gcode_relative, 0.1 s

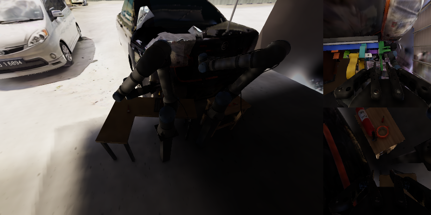R 321 -308 723, -13 -25 -96, -89 45 0, 52. L 369 184 802, 14 -99 3, -4 2 100, 33. Camera -509 482 1448, 66 -24 -71, -35 -94 0

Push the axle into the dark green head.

T1 G91 G1 X-21.1 Y-36.8 Z-17.8 A-1.4 B0.8 C-1.7 S51.8
T2 G91 G1 X0.0 Y0.0 Z0.0 A0.0 B0.0 C0.0 S32.9
